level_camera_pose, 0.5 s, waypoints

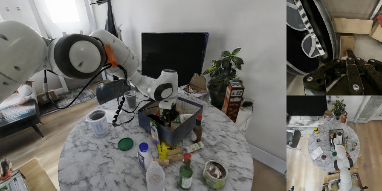R 114 555 635, 0 100 0, 94 0 33, 0. Camera 587, -4 47 88, 100 8 0
R528639409500600500594500533000

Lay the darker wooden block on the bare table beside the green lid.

R537640409499600500594501534000
